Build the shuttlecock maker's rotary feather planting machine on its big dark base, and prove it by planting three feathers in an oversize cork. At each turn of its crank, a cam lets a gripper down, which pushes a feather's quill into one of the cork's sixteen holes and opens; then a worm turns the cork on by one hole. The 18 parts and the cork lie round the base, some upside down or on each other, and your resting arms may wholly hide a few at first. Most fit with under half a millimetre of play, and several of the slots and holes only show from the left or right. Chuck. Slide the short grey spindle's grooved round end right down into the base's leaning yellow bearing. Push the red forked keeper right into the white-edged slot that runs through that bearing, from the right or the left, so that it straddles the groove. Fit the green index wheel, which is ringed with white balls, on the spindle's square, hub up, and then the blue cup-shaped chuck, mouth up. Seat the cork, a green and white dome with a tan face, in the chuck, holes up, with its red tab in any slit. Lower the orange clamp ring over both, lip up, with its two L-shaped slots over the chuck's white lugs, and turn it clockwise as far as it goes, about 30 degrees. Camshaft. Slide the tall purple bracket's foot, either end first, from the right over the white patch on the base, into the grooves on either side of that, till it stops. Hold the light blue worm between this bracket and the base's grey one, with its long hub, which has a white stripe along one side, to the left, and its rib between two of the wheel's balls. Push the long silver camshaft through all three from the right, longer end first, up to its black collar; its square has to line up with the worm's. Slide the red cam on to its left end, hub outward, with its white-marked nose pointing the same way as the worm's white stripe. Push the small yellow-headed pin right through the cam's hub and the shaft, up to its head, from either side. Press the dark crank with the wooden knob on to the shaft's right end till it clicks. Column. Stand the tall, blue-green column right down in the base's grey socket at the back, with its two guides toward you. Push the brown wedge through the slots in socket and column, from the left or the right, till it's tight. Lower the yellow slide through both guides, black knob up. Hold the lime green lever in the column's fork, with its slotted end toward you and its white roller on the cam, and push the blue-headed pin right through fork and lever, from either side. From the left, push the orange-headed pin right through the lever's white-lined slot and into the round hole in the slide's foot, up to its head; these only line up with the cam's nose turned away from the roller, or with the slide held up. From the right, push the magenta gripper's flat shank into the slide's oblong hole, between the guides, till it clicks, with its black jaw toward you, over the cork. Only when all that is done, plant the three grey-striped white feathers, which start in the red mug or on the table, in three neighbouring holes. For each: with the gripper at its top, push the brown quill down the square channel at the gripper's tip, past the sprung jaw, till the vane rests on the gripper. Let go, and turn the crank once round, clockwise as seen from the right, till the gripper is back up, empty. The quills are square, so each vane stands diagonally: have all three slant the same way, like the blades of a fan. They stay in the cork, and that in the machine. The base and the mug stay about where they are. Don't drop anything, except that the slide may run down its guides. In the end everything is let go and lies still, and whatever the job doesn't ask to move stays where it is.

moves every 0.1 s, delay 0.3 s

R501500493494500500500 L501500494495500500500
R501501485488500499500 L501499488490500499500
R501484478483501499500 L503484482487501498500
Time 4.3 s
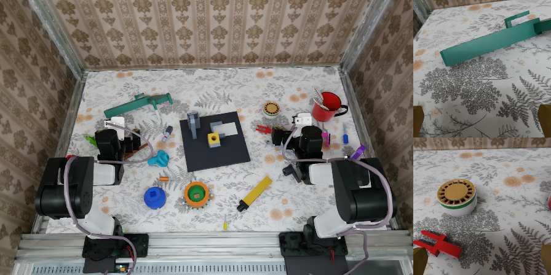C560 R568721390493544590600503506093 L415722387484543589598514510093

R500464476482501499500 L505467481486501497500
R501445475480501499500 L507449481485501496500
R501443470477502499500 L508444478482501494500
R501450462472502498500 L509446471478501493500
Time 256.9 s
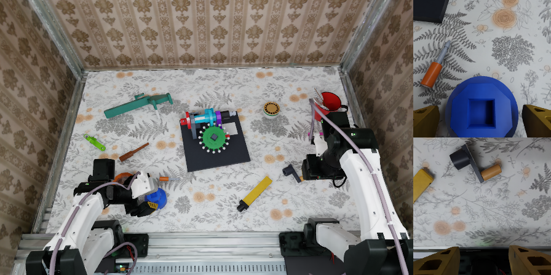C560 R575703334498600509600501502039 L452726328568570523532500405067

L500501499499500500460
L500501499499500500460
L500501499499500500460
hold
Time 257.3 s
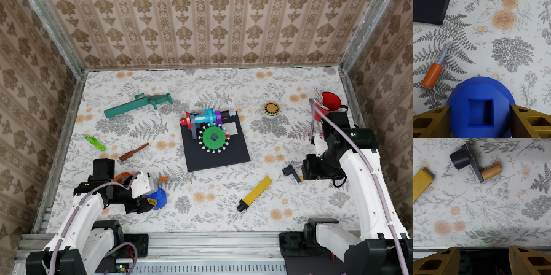C560 R575703334498600509600501502039 L453726328568569523532500405044

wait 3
R495496505504499501500 L500491497497499499490
R491492510508497503500 L501482494495498498490
R486489518514494504512 L503471499491494495490
R482486525519492505512 L506461505489491492490
R476484531524490507528 L509455515487487489490
R473483535526490508522 L513455518485484487490
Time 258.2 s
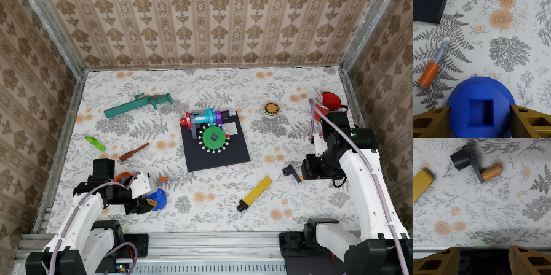C560 R574702334498599510600501503041 L453725327568570521533497406044

R470482537526489509532 L516455519483484484490
R469483537525489509521 L518455520482484483490
R467482537525489510511 L519455521481485482490
R465479536526489510500 L520454522481485482490
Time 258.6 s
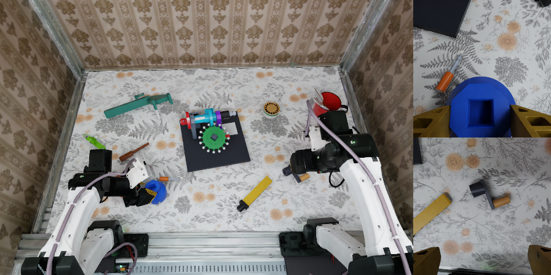C560 R569697342493595530599504512076 L453715331569568524544487411044

R463475535527489511500 L521453523481486482490
R462471534527489512500 L522453524482487482490
R461469533527489513500 L523452525482488482490
R460467531527489513500 L524452525482488482490
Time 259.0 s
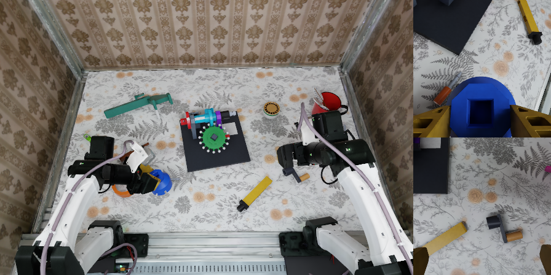C560 R560693351483586548597506524092 L457706337573565522554465424044

R459464528528488514500 L525452527482489482490
R458461526528488515500 L526452527482489482490
R458458522528488516500 L527452528482490482490
R457456520528488517500 L528452528482491483490
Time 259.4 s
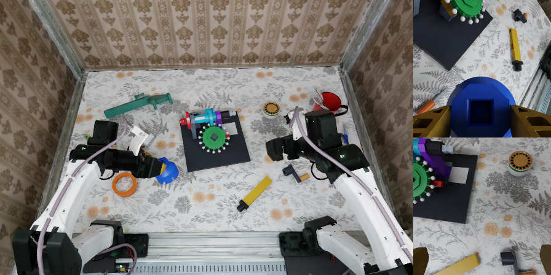C560 R550688358470572562593507536092 L462697344577560520558444441044

R457455515528488517500 L529452527482492483490
R458453512529487518500 L530452527482493483490
R459452507529487518500 L531453526481493484490
R460450504529487519500 L532454526480494484490
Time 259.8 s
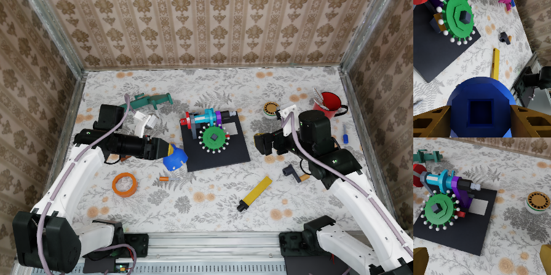C560 R539681363456555571588508547092 L468688351582555517557427462044

R461448499529487520500 L534454525480495484490
R463448495529487521500 L534455525480496484490
R466450491528487521500 L535456524480497485490
R468452487528488521500 L536457523480497486490
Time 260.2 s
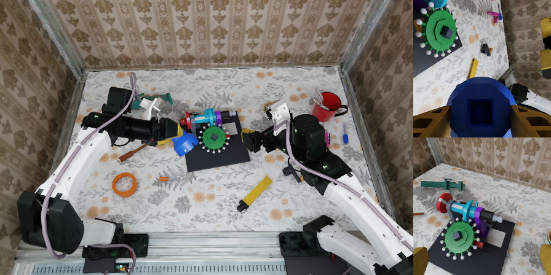C560 R528674365443534575581507558092 L476680359586550513551416484044

R477460489522491517500 L527464516486498488490
R481470490517492514500 L525467514489500489490
R484477492514493512500 L524469514490501490490
R483484491512493511500 L526469516492501490490
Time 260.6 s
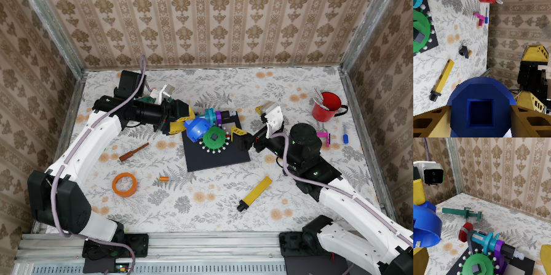C560 R519666363432510572573506568092 L485673366589544508544410507044

R487488492509494509500 L521473511495502491490
R490487495507496507500 L517476509497502492490
R491485498506497506500 L516476510499502493490
R491488499505497505500 L517476510500503493490
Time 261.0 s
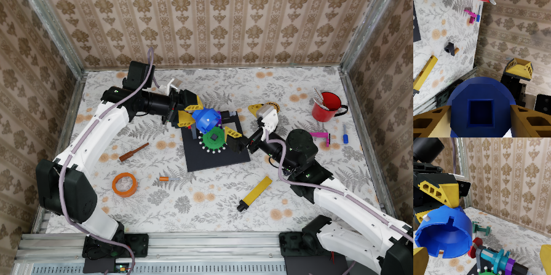C560 R514664362428499569569504572092 L491669369591541505539410521044

R491489500504497504500 L516477509501503493490
R493486500504498504500 L515479508501503493490
R492484500505498504500 L514479508501503493490
R492482500505498505500 L514479509501503493490
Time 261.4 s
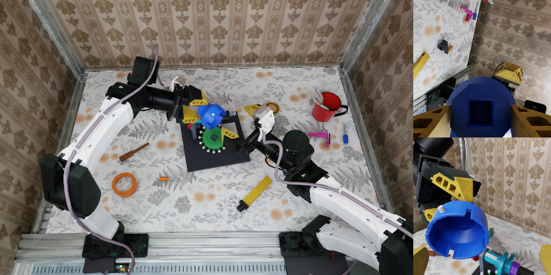C560 R512665362427498568568504573092 L494668371592540503537411527044

R492481501505498505500 L514479508502503493490
R494477500506498506500 L511480506503503494490
R495474499507498506500 L509481504504503494490
R496473498507498506500 L508481504505503494490
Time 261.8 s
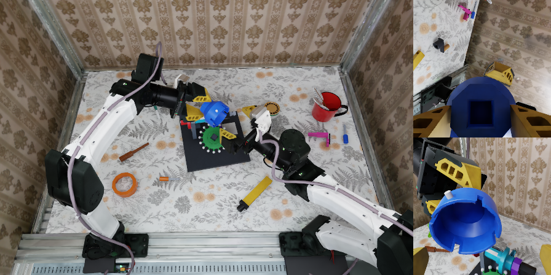C560 R511668363427501568568505573092 L496667373592539502536412530044

R496473498507498506500 L507482504505503494490
R496474498507498506500 L507482504505503494490
R496475497507498506500 L507482503505504494490
R496478497506498505500 L506485503505503495490
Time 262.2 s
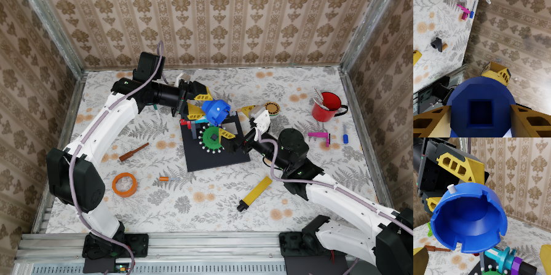C560 R511668363427501568568505573092 L497666373592539502536412532044

R497485497504499504500 L504490501504502496490
R498492498502499503500 L502496500
R499498499
hold
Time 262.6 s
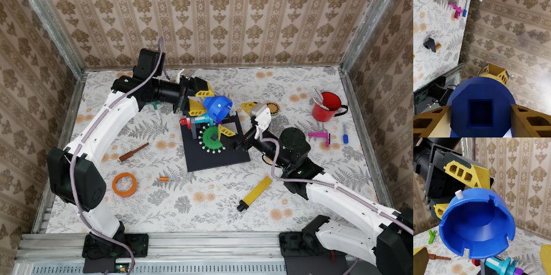C560 R510663363426495567567504574092 L498662374594535501533410528044

R500503500 L499503500
R500504500 L499503500
R500504500 L499503499
R500504500 L499503499
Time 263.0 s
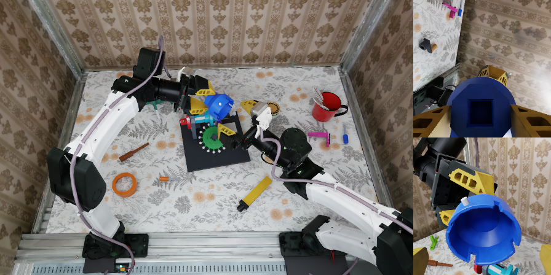C560 R510661363426492567567504574092 L499661375594533501531409526044

R500504500 L499503499
R500504500 L499503499
R500504500 L499503499
R500503500 L500502500
R500503500 L500501500
R500503500
R500503500
R500503500
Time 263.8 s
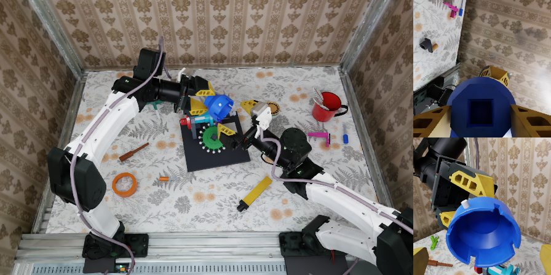C560 R510661363426492567567504574092 L499662374594533501532409526044

R500503500
R500503500
R497505503499501497500
R495507505498503495500
R494504506498503496500
R495496507500502498500
R496489510503503500500
R496487512504504500500
R495488512504504500500
R495485512505504501500
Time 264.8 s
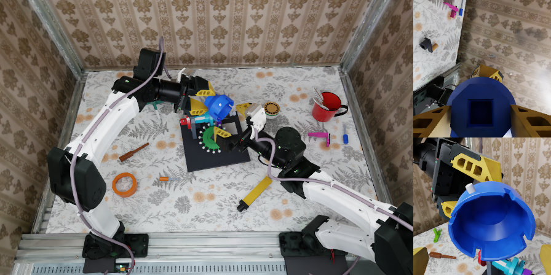C560 R507665363425497566565506575092 L499662374594533501532409526044

R497483510505504502500
R498482510506504502500
R498480510506504502500
R498479510507504502500
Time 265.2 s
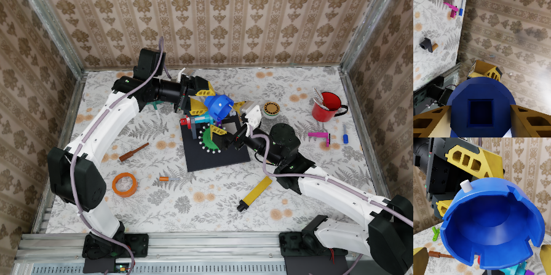C560 R504666365425500566565506575092 L499662374594533501532409526044

R497480510506503502500
R497483510506503502500
R498483510506503502500
R499483507506503502500
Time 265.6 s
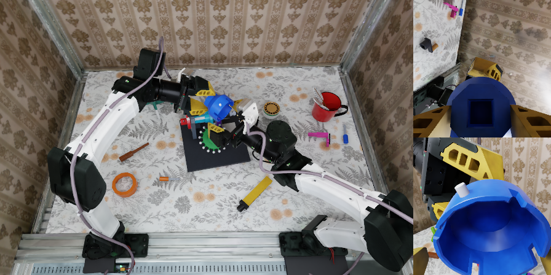C560 R503666367425501566566506575092 L499662374594533501532409526044

R501481505507503503500
R502479505507503503500
R502479505507503503500
R502481505506503502500
